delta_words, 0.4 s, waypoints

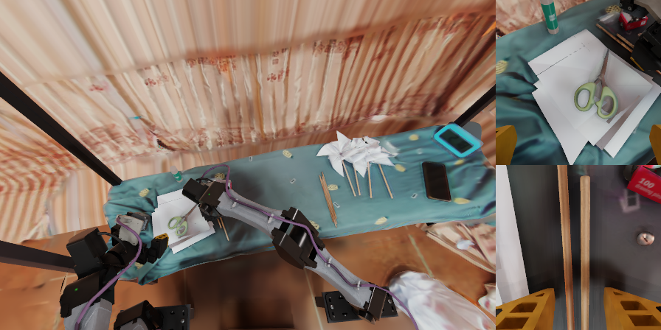R -123 826 277, -9 98 20, 92 0 40, 31. L -300 690 170, 24 66 71, 95 0 -33, 92. Camera 835, -1 87 50, 100 1 0

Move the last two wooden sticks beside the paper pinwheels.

R right 1 down 6 near 2 tipnear 1 close 3 L right 0 open 1
